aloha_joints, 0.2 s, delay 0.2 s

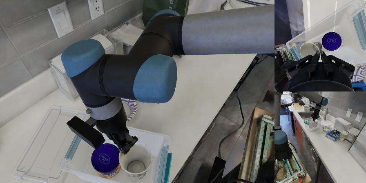R joints -155 -76 94 -93 -85 -73, 399 355 123, -26 -3 -97, 96 12 -26, 7. Camera 223 471 607, 46 -44 -77, -69 -72 0
[-2.705, -1.330, 1.638, -1.631, -1.492, -1.272, 0.08]

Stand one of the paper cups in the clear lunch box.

[-2.704, -1.332, 1.657, -1.653, -1.494, -1.270, 0.19]
